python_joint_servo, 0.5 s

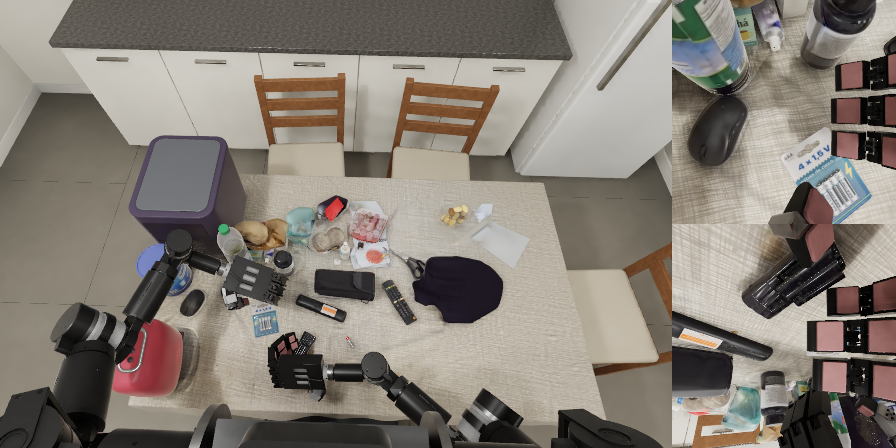R joints 118 -101 -143 -55 -80 -40 32, 288 121 46, -13 40 -91, 64 74 23, 27, tips -25 92 160, -29 133 161, -41 135 121, -38 156 97. L joints 28 71 143 44 60 85 101, 459 269 100, -74 -11 -67, -53 71 46, 54, tips -22 -98 158, -28 -154 168, -32 -174 142, -30 -194 115. Camera 79 -17 1371, 47 1 -88, 3 -100 0
right.servo_j([2.054, -1.771, -2.499, -0.952, -1.390, -0.692, 0.559])
right.gripper.move(0.027)
right.move_thumb(-0.025, 0.092, 0.160)
right.move_index(-0.029, 0.133, 0.161)
right.move_middle(-0.041, 0.135, 0.121)
right.move_ring(-0.038, 0.156, 0.097)
left.servo_j([0.485, 1.231, 2.497, 0.762, 1.053, 1.483, 1.762])
left.gripper.move(0.054)
left.move_thumb(-0.022, -0.098, 0.158)
left.move_index(-0.028, -0.154, 0.168)
left.move_middle(-0.032, -0.174, 0.142)
left.move_ring(-0.030, -0.194, 0.115)

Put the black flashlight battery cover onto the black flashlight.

right.servo_j([2.055, -1.776, -2.493, -0.915, -1.343, -0.701, 0.491])
right.gripper.move(0.025)
right.move_thumb(-0.026, 0.092, 0.160)
left.move_index(-0.028, -0.155, 0.168)
